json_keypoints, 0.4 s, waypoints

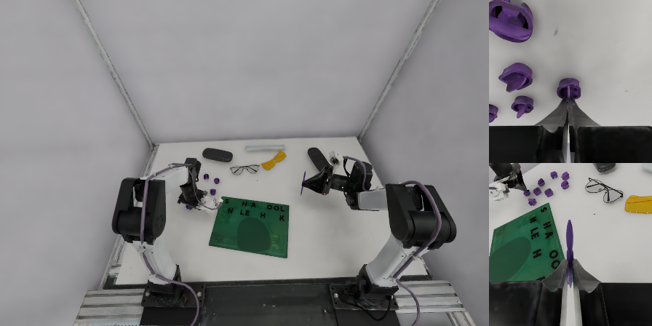R 365 -166 134, 37 92 -8, 86 -38 -33, 6. L 328 310 29, 0 0 -100, -93 37 0, 1. Camera -115 52 825, 64 3 -76, 1 -100 -3
{"right": {"points": [319.9, -276.4, 144.2, 353.5, -160.6, 138.5, 376.2, -170.6, 129.9]}, "left": {"points": [328.5, 310.6, 149.2, 318.2, 314.4, 29.2, 338.0, 306.6, 29.1]}}

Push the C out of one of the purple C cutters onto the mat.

{"right": {"points": [319.9, -276.4, 144.2, 356.2, -161.8, 137.5, 373.5, -169.4, 130.9]}, "left": {"points": [328.2, 310.7, 164.2, 318.0, 313.8, 44.3, 336.9, 307.2, 44.1]}}
